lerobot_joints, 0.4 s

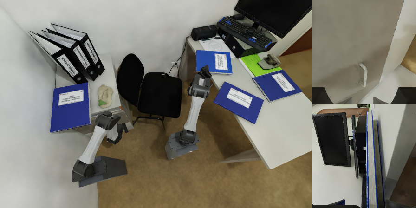R joints -31 148 73 78 35 89, 482 -672 38, 40 -92 3, 3 -2 -100, 74. L joints -39 169 52 57 -44 52, 311 238 -248, 72 32 -62, -64 -3 -76, 36. Camera -92 -87 906, 41 -12 -91, -29 -96 0
{"right_j1.pos": -31.4, "right_j2.pos": 147.9, "right_j3.pos": 72.6, "right_j4.pos": 77.6, "right_j5.pos": 35.0, "right_j6.pos": 89.5, "right_grip.pos": 100, "left_j1.pos": -39.2, "left_j2.pos": 169.4, "left_j3.pos": 52.5, "left_j4.pos": 56.7, "left_j5.pos": -44.3, "left_j6.pos": 52.4, "left_grip.pos": 49}

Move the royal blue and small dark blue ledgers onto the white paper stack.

{"right_j1.pos": -26.8, "right_j2.pos": 144.2, "right_j3.pos": 61.1, "right_j4.pos": 78.6, "right_j5.pos": 38.8, "right_j6.pos": 89.7, "right_grip.pos": 100, "left_j1.pos": -37.3, "left_j2.pos": 179.7, "left_j3.pos": 58.8, "left_j4.pos": 66.7, "left_j5.pos": -48.5, "left_j6.pos": 58.7, "left_grip.pos": 49}
